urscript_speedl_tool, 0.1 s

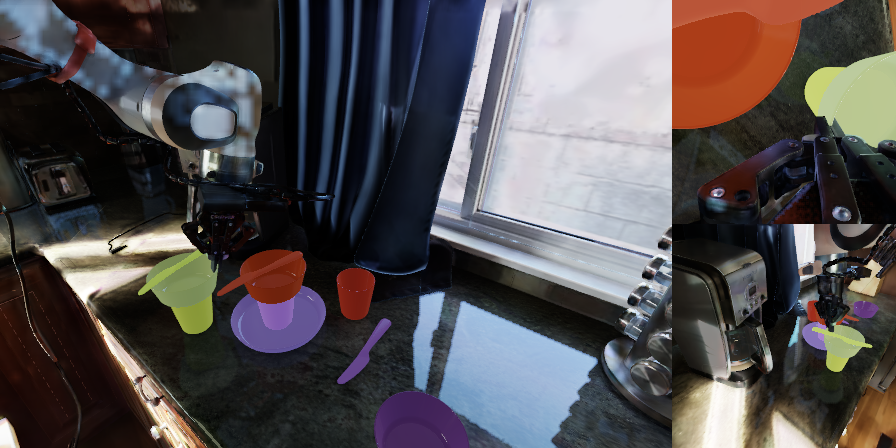R -226 360 514, -21 97 -13, -82 -25 -51, 3. Camera 487, 0 47 88, 100 0 0

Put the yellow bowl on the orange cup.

speedl(in_tool([0.000, 0.010, -0.038, 0.00, 0.00, 0.00]), a=5)
rq_move(255)
